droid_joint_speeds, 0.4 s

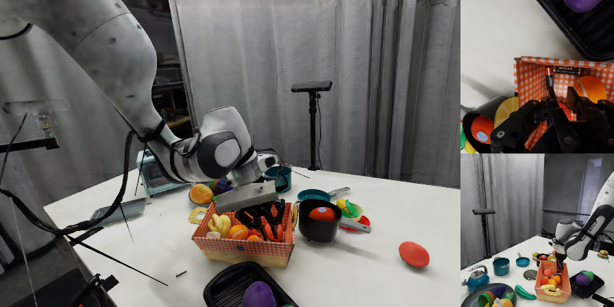R joints -15 25 -4 -128 -24 161 -25, 552 -196 81, 11 -21 -97, -47 85 -24, 24. Camera 174 -476 471, 67 67 -31, 66 -73 -15

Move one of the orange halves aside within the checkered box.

[-0.28, -0.05, 0.36, 0.07, 0.40, -0.41, -0.67, 0.22]
